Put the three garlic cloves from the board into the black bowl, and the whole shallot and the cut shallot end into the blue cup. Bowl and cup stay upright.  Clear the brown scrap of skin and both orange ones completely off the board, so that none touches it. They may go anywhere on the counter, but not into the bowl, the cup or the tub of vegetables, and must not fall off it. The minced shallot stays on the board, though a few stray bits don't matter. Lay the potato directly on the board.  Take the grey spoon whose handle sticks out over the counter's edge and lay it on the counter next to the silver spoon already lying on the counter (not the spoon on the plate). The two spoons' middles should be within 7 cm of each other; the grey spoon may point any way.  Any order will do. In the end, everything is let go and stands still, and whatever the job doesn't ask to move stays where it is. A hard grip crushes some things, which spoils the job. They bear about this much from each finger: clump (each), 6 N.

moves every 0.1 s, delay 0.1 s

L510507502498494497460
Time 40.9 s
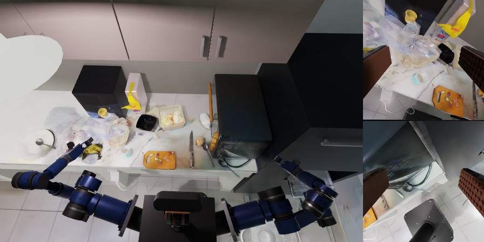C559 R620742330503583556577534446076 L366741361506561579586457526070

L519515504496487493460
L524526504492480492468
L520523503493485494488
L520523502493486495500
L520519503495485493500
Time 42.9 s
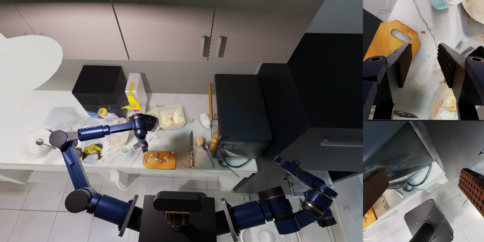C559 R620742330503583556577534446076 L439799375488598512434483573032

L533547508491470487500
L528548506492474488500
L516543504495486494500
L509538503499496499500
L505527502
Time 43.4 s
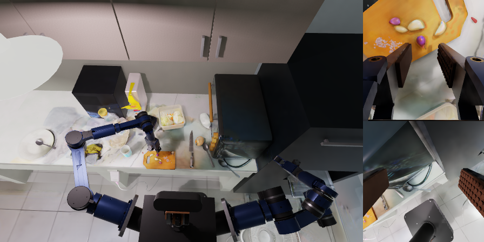C559 R620742330503583556577534446076 L450820377500600501415499552032

L500519500
L498514501
L498510501
L499504501
hold
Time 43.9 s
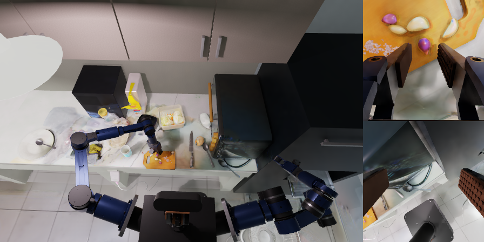C559 R620742330503583556577534446076 L451827376500600500415500552032

L498499502
L498500502
L498499502
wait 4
L502509501
L503517502
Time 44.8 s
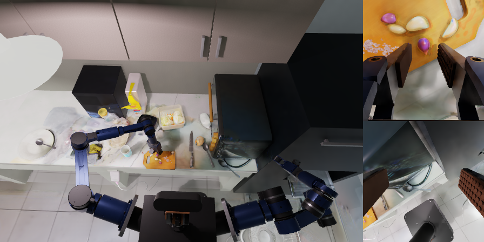C559 R620742330503583556577534446076 L451828377500600501414499551032

L502516500
L500513500
L500510500
L500508500
L500504500500501500469
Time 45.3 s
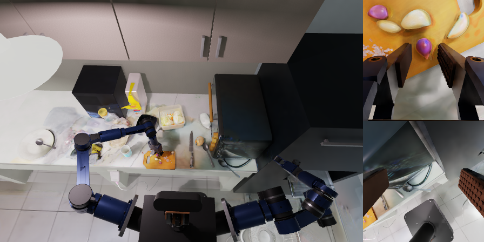C559 R620742330503583556577534446076 L451835378499600501414499551026

L500501500500500500469
L500500500500500500481
L500500500500500500484
L500500500500500500484
L500500500500500500484
L500487500500495500490
L499473500500490500490
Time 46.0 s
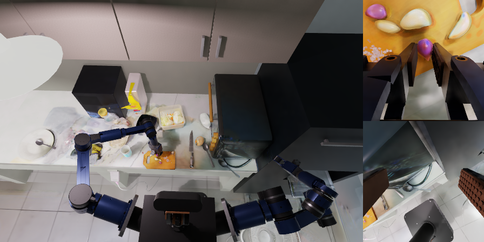C559 R620742330503583556577534446076 L451832378499600501411499546018

L488458502500481500490
L478448501500473500490
L461456503501472500490
L448467504501472500490
L440481503500475500490
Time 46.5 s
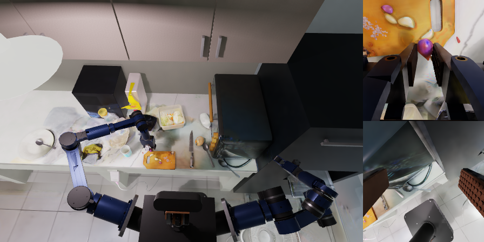C559 R620742330503583556577534446076 L434812379499600500400499503018

L436491503500479500490
L436498502500481500490
L436501502501482500490
L446505501500483500490
L456506501500483500490
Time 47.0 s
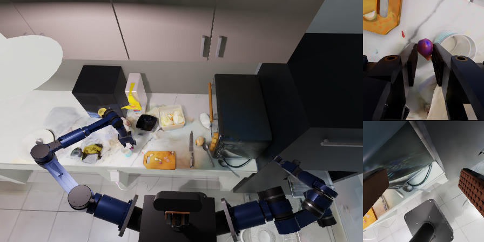C559 R620742330503583556577534446076 L402810381499600500405499469018

L471507500500486500490
L482508500500489500490
L491509500500494500490
L496509500
L498505500
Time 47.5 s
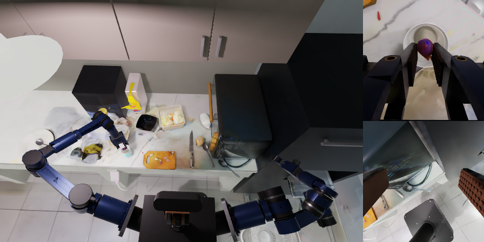C559 R620742330503583556577534446076 L393815381499600500411499454018

hold
hold
hold
L500510501
L499520502
L499524500
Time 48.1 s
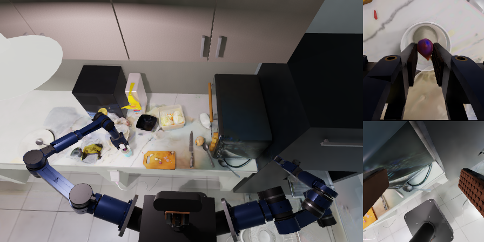C559 R620742330503583556577534446076 L393820381499600500411499454018

L500525499
L500521499
L500516498
L500511499
L500509499
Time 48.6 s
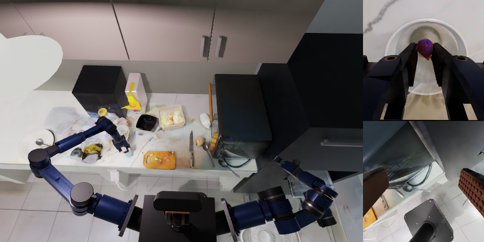C559 R620742330503583556577534446076 L393829381499600500411499454018

L500504500500500500514
L500501500500500500508
L500500500500500500507
hold
hold
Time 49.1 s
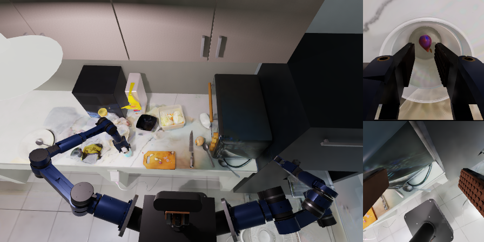C559 R620742330503583556577534446076 L393830381499600500411499454025

hold
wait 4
L500489500
L500478500
L500471502
L500468501
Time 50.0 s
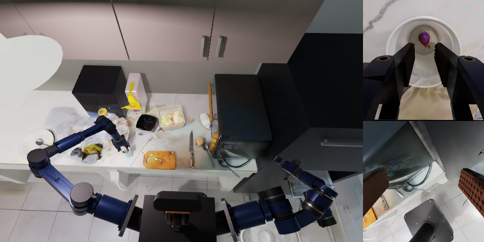C559 R620742330503583556577534446076 L392823381499600499412499453025

L503468501500500500506
L506468501500501500506
L517477501501516500505
L527486500501532500500
L538493499500537500500
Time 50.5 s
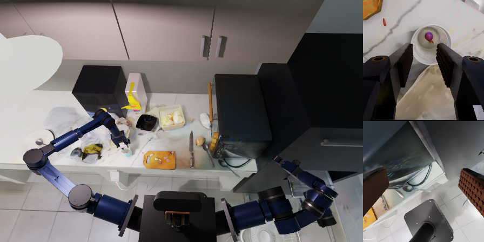C559 R620742330503583556577534446076 L401809381499600500401499484030

L546497498500538500500
L548500497500539500500
L547501497500539500500
L543505497500539500500
L540508498500540500500
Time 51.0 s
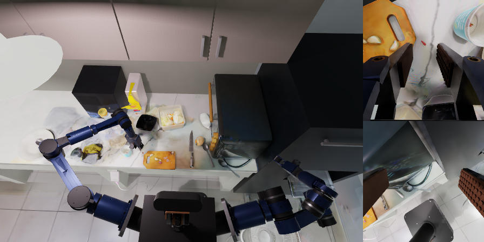C559 R620742330503583556577534446076 L426810378499600501418499557030

L533514497500537500500
L528519498500533500500
L521526498499517500500
L516531498
L509526498
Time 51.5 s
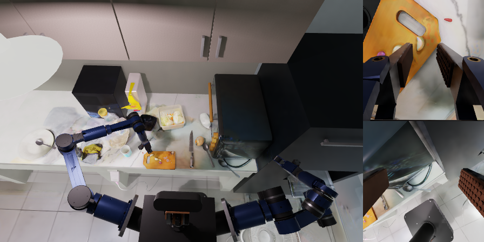C559 R620742330503583556577534446076 L439820377500600501444499583030

L504521498
L501514499
L500510500
L500505500
hold
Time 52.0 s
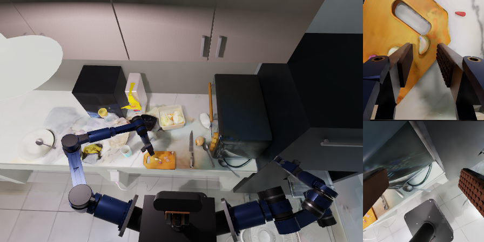C559 R620742330503583556577534446076 L440827377500600501444499583030

hold
hold
L500507500
L500515499
L500515499
L500512499
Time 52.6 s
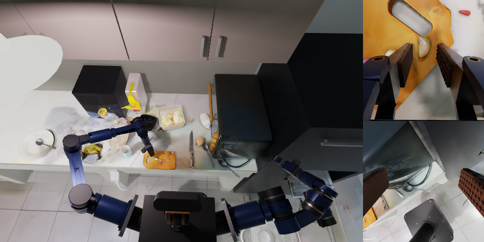C559 R620742330503583556577534446076 L440833377500600501444499583030

L500509499
L500507499
L500504500500500500471
L500501500500500500471
L500500500500500500483
